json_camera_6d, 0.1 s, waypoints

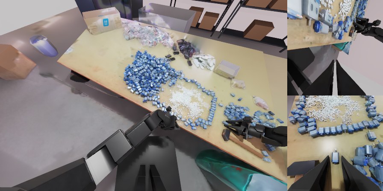R 552 188 562, -54 -10 84, 68 -64 36, 33. L 209 199 518, 81 51 28, 52 -42 -75, 5. Base. Camera 601, -1 -50 -87
{"right": {"position": [0.552, 0.188, 0.562], "rotation": [-0.498, -0.764, -0.411, 0.681, -0.638, 0.360], "gripper": 0.033}, "left": {"position": [0.209, 0.199, 0.518], "rotation": [0.266, -0.752, 0.603, 0.516, -0.417, -0.748], "gripper": 0.005}, "base": [0.000, 0.000, 0.000]}

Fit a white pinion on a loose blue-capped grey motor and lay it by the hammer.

{"right": {"position": [0.546, 0.192, 0.557], "rotation": [-0.498, -0.764, -0.411, 0.681, -0.637, 0.360], "gripper": 0.033}, "left": {"position": [0.210, 0.200, 0.518], "rotation": [0.263, -0.754, 0.602, 0.518, -0.416, -0.747], "gripper": 0.005}, "base": [0.000, 0.000, 0.000]}
